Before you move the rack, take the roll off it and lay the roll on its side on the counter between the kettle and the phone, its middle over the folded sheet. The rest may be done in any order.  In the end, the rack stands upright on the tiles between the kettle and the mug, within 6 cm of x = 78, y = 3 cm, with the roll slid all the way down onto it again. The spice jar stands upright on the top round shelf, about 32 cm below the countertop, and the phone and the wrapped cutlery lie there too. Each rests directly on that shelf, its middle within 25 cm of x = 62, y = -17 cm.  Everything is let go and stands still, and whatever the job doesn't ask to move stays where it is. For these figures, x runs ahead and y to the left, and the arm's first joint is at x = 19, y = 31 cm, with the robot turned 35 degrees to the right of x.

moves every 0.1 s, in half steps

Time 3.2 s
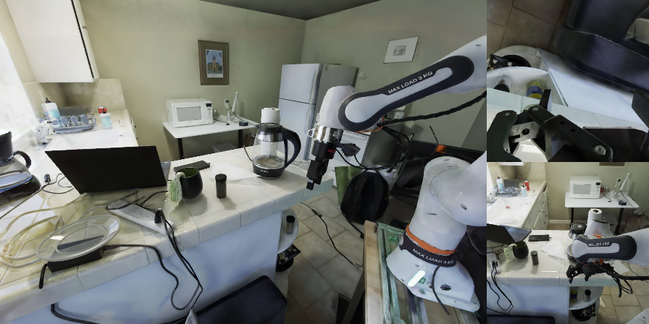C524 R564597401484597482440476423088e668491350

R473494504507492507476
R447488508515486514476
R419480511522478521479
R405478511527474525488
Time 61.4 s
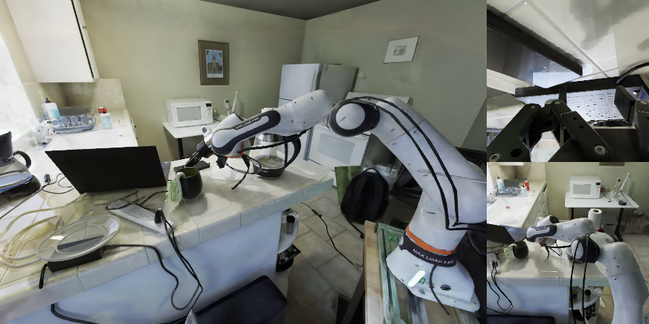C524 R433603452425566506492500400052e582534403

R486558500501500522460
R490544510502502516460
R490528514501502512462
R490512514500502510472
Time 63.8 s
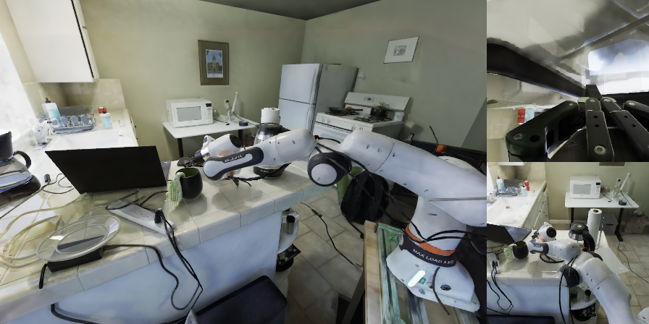C524 R426611477423552537457501410000e570566397

R499506516500508507500
R498498511500506507500
R499492508500504507500
R497468502499504506500
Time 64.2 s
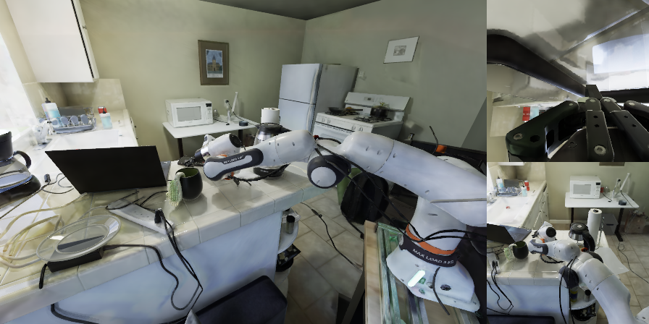C524 R426610479424552539455502411000e570566397

R494446499499502506500
R495452496499502506500
R498474494
R502500496
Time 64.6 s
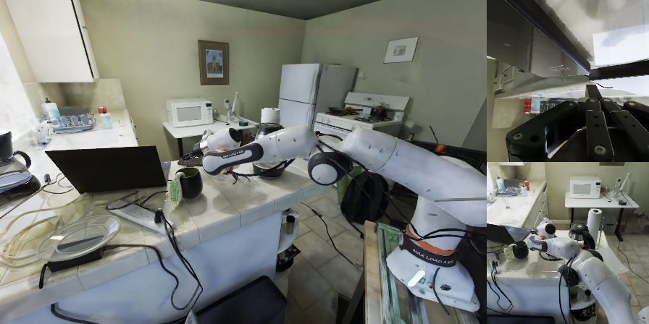C524 R425601479423549540454502411000e570563396

R505516497
R503520498
R503518498
R500512497
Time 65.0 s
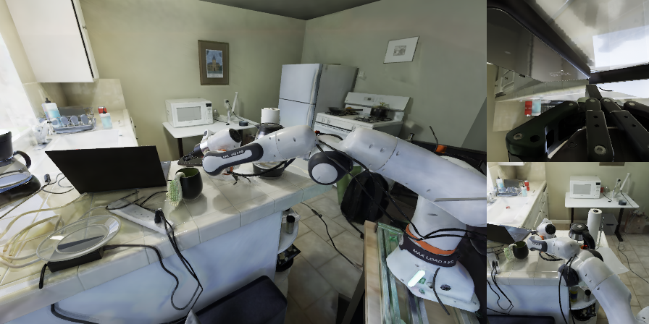C524 R425603479423550540454501411000e570562396

R500506497
hold
hold
hold
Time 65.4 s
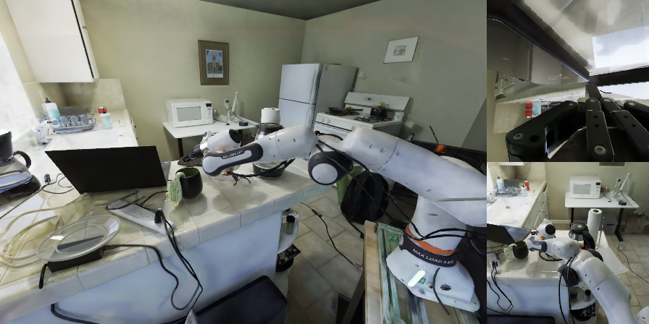C524 R425604478423550540454500411000e570562396

hold
hold
hold
hold
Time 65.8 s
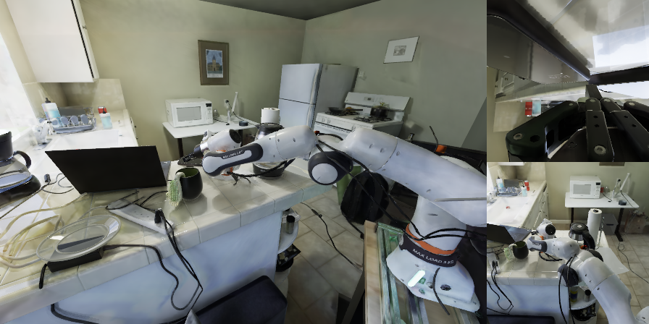C524 R425603479423550540454500411000e570562396

hold
R520498511496510498500
R538494519495520496500
R562490532493532493500
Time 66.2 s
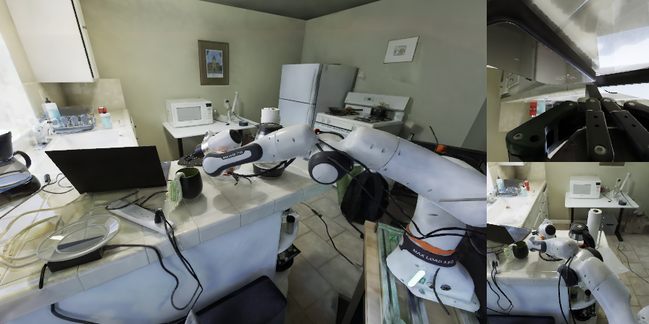C524 R428603481425550544450501413000e569560394

R580486537490540493500
R592484540489546491500
R595486538486548490500
R573494524487536492500
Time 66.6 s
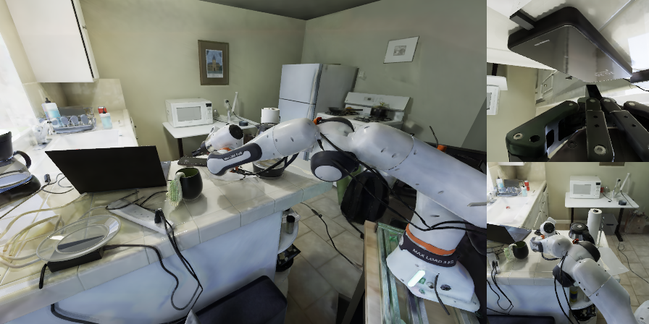C524 R439600488437554557434501425000e568551387

R565500515487532492500
R557508511487528492500
R553510509488526494500
R541510503488522494500
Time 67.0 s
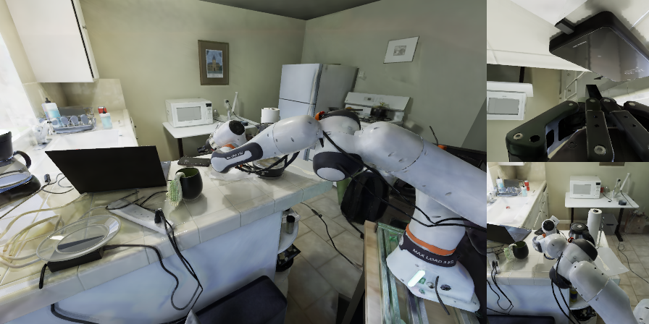C524 R448598493447557563424500435000e567546382

R530510498489520495500
R524510495491516494500
R519510492491514494500
R516512491492512496500
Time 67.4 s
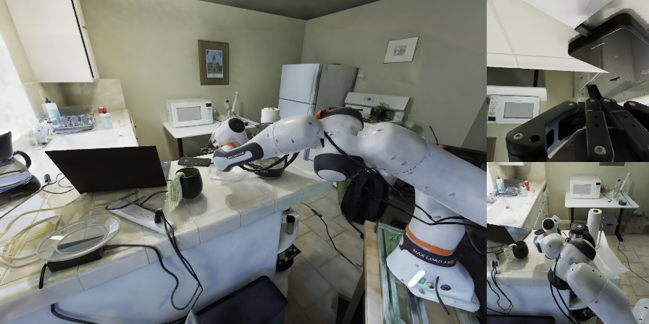C524 R453598495452558566419500441000e567545379

R513512491492512496500
R510512490492512496500
R507510490492510496500
R501510487495508496500
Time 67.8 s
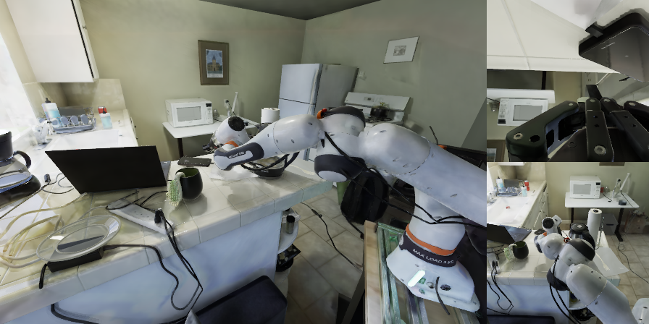C524 R456597496456560567417500445000e567544377

R497514485495506496500
R493516483495504496500e500498497
R492516481495502496500e500500500
R491516484
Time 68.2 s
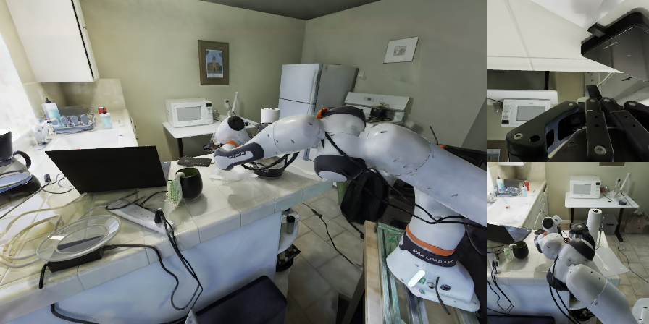C524 R456597496457560567416500446000e567544377

R490514483
R490512485
R491506487
R494502495
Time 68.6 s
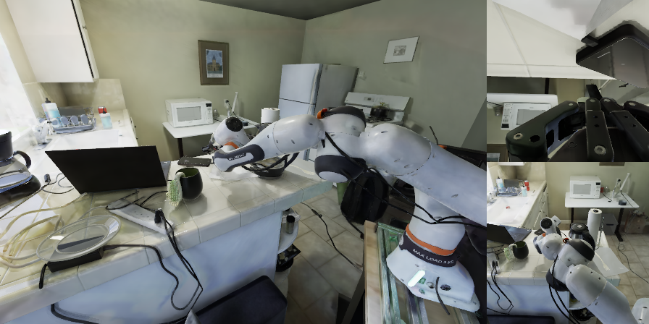C524 R455600494458562567415501447000e567544377

R494498499
R497496502
R498496504
R498498504
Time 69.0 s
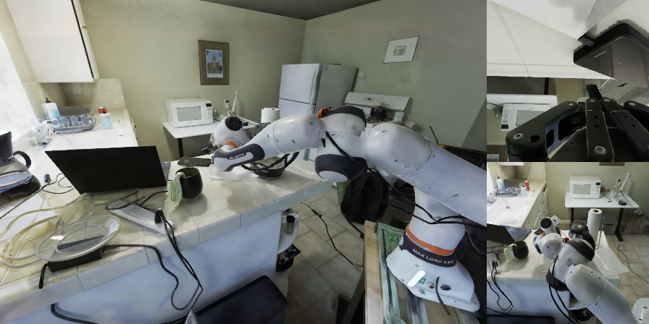C524 R455599493458562566415500447000e567544377

R499500506
R500502503
hold
hold
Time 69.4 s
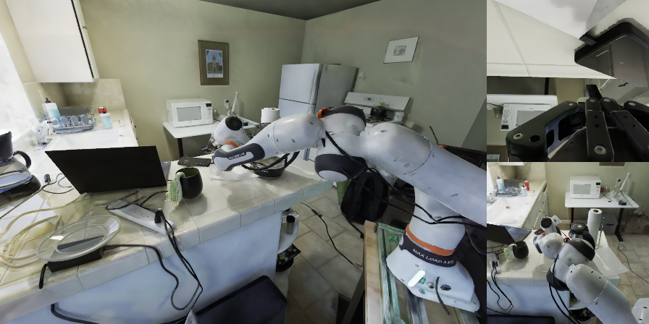C524 R455599494458562566415500447000e567544377

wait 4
R489494530504510502500
R479488557508520504500
R477488558510520503500
R469516564512518504500
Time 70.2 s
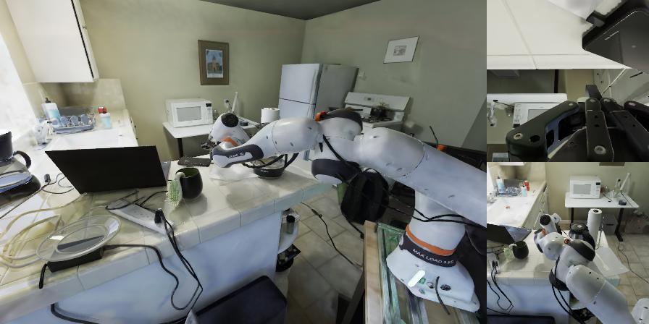C524 R455596500463562570411499454000e567549381

R462548561512516504500
R465568547511510502500
R466578531510504503500
R472572512508500501500
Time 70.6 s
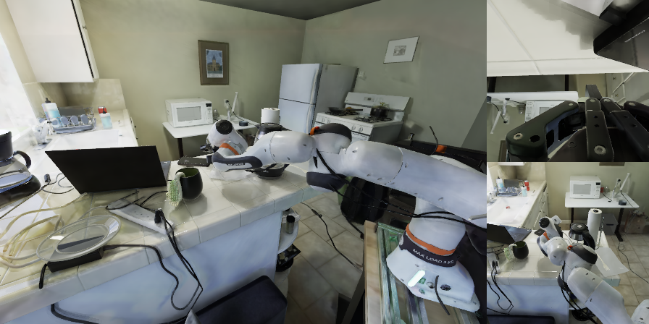C524 R453604508467559573409499459000e568561391

R476558500506498501500
R480536492
R483520493
R488512494
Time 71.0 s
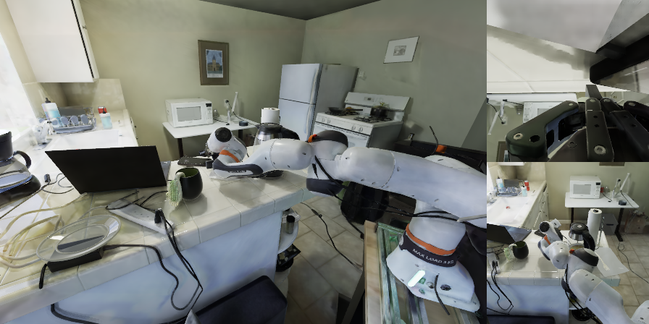C524 R451610508466559574409499458000e569567394

R491510494
R493512480500502497500
R494512467497502495500
R494510450491500494500
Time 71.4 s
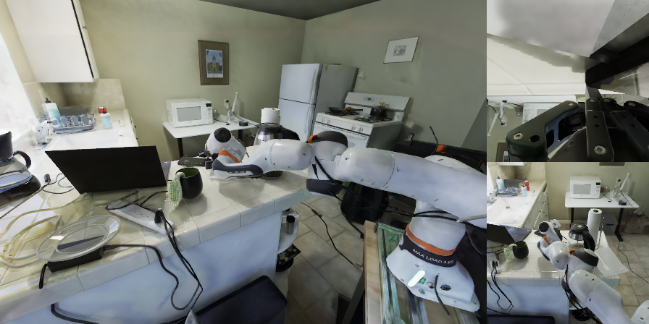C524 R450611506466559573409500458000e569567394

R497508441488500494500
R503506434485496493500
R505508431483492490500
R507510427482488488500e487424440
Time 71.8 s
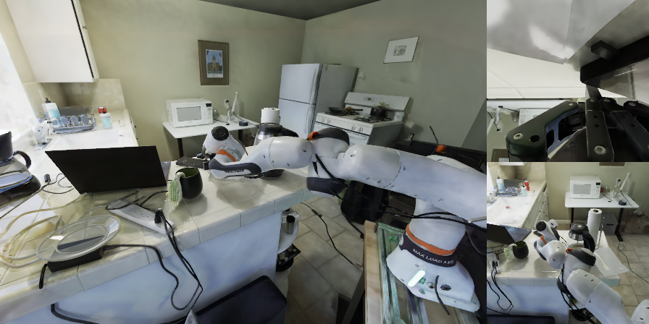C524 R449610499466563570410500456000e567563389

R507510427481486491500e491422445
R507510427483482490500
R505508428486480490500
R504510429489476491500
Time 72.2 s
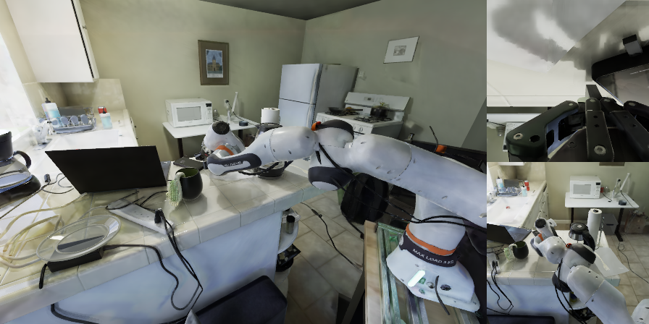C524 R448610491464570561414499450000e566555385

R502510430491474491500
R504510440494478495500
R505510452495482496500
R508510463497486495500
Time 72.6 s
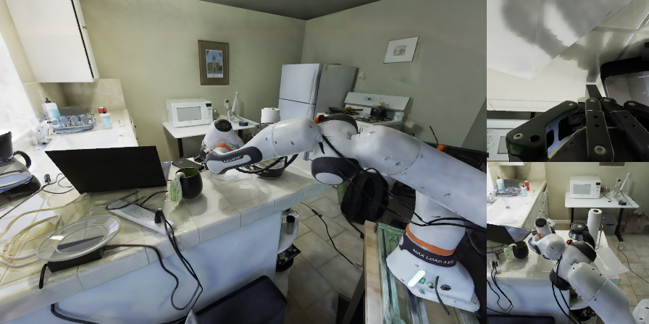C524 R446611484460573555419500441000e567549382

R510510469498488497500
R510500476499490498500
R509492479499492498500
R510466486499494498500
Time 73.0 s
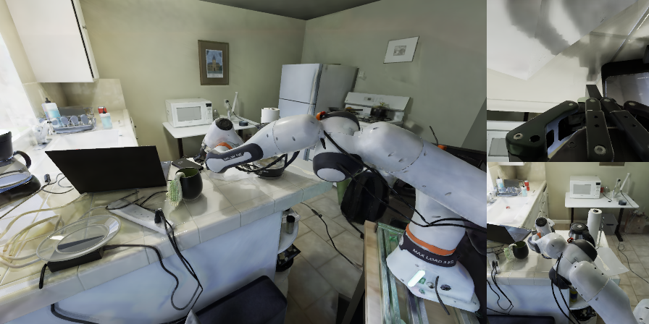C524 R446609482458574553421500438000e567547382

R511444492
R513454494
R516474491
R517496493
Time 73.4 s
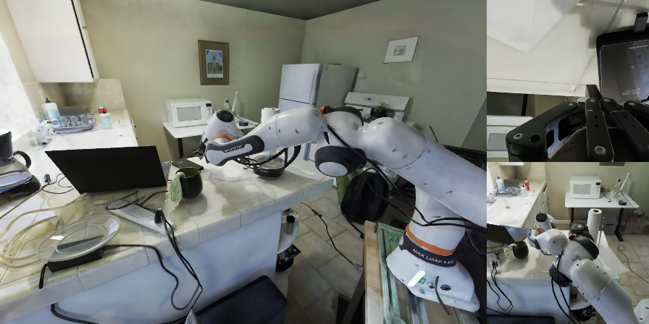C524 R445601482457573553422499437000e568543382

R517510493
R516516491
R513514491
R510510490
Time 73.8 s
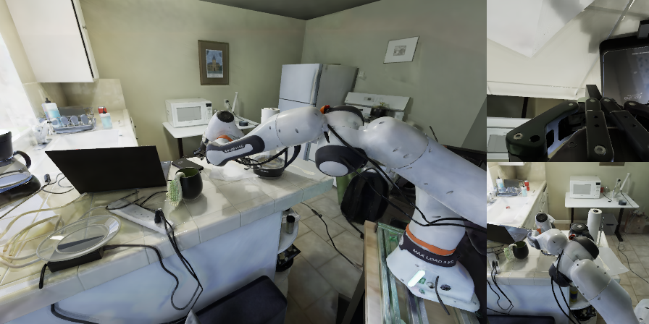C524 R447603482458574552422500437000e568543381

R507502493
R505496497
R503494500
R502496503
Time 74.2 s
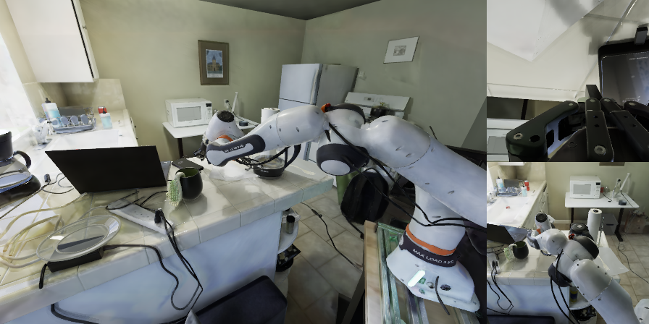C524 R448603481458575552423501437000e568541380

hold
hold
hold
R496500501
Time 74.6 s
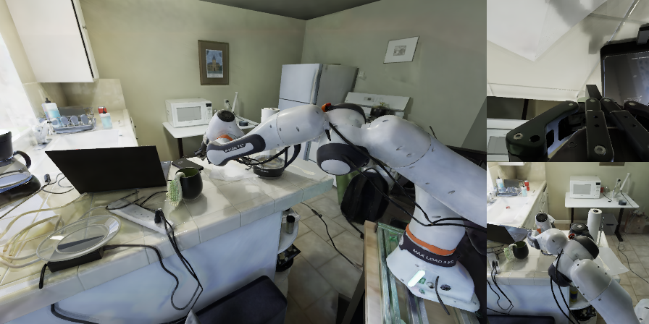C524 R448603481458575552422501437000e569541380

R496500501
R496500501
R497502502
R497502502
R497502502
R497502502
R497502502
R497502502
R497502502
R497500502
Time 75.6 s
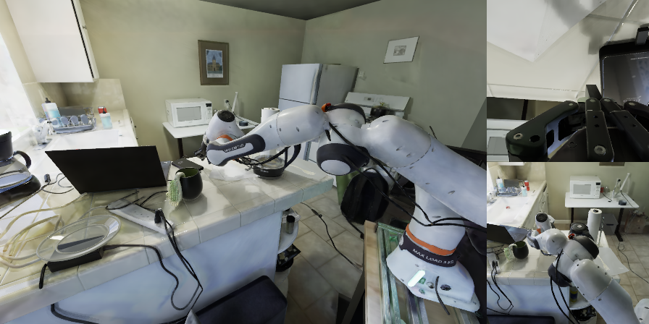C524 R448603481458575552422500437000e568541380

R497500502
R497498502
R497498502
R496498501
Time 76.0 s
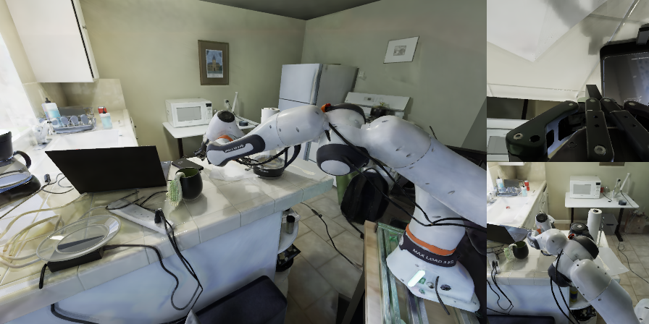C524 R448603481458574552422501437000e568541380

hold
hold
hold
hold
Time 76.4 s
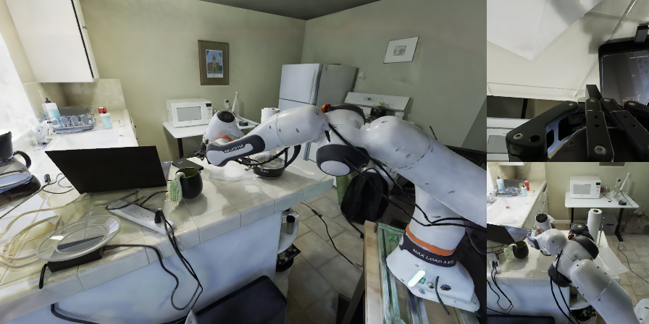C524 R447603481458574552423501437000e568542380

hold
hold
R497496482505492507540
R493490466508484511540
R492492447512478514540
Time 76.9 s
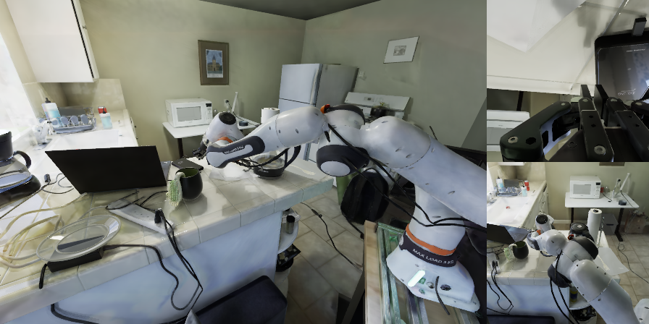C524 R445602481452570554425500434016e568541379

R498494435511476512540
R506492432507478510540
R512490438503482505540
R515488445502484503540
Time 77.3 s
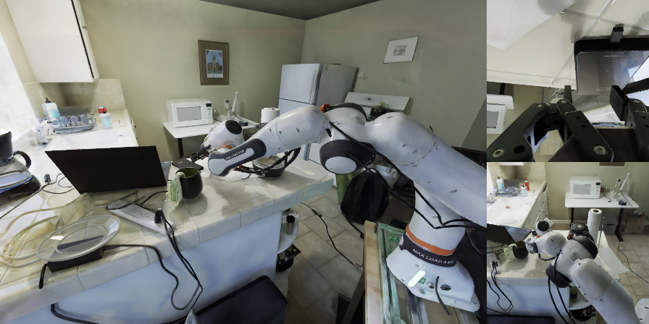C524 R442601475443562553432501427052e569539377

R516488450500486503540
R515490452500486503532
R512492455500488503523
R512492458500488503514
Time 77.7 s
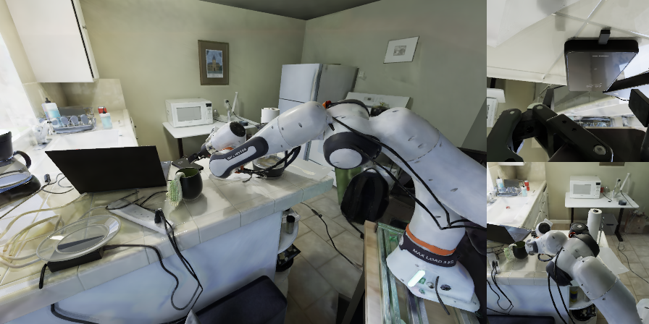C524 R442600471439559552436501423085e570536377

R512492458501488502505
R512494462498490501500
R511494467497492500500
R512494472497494500500
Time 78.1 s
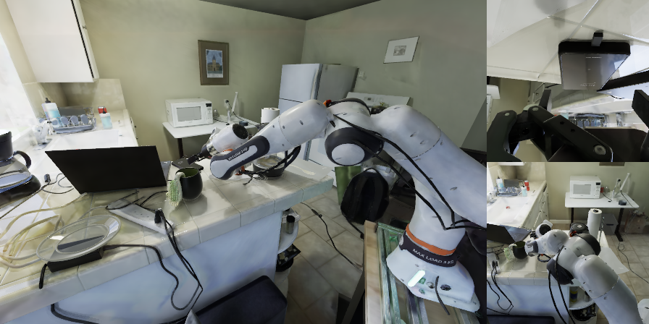C524 R442600469436558551438500422088e571534377

R512494475499494498500
R512494475
R512496475496496498500
R511496477
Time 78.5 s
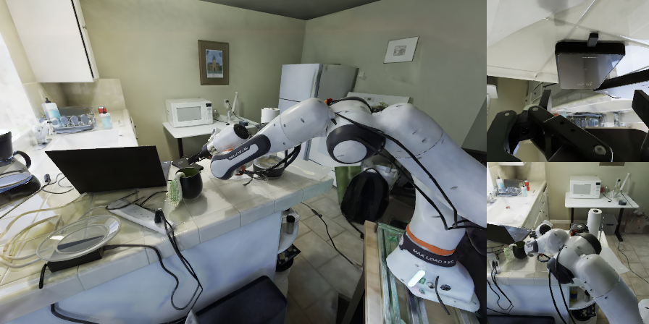C524 R442599467435558550439500421088e571533377

R510496486
R508500494
R506504501
R502506503
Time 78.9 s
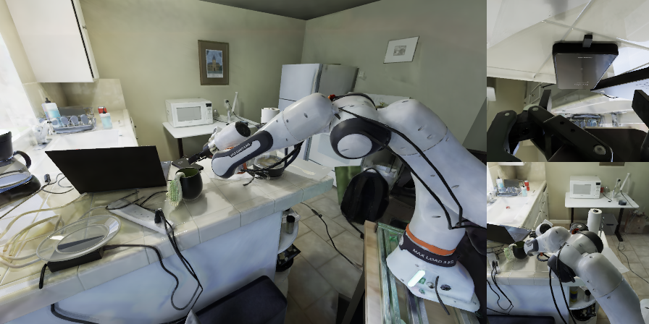C524 R444599466435559549439499420088e573530377

R500506503
R497502502
R495500503
R495500503
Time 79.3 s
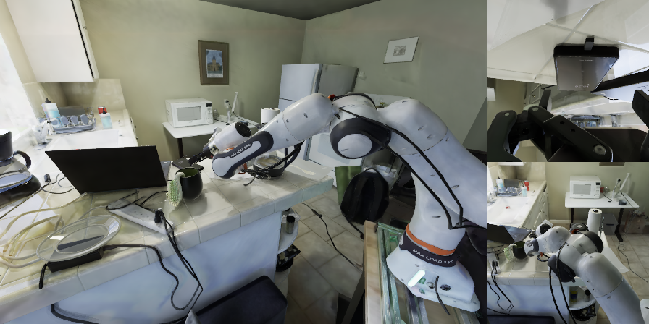C524 R444599466436559549440500420088e573530377

R495500503
R495500503
R494500502
R494500502
R494500502
R494500502
R497502502
R497502502
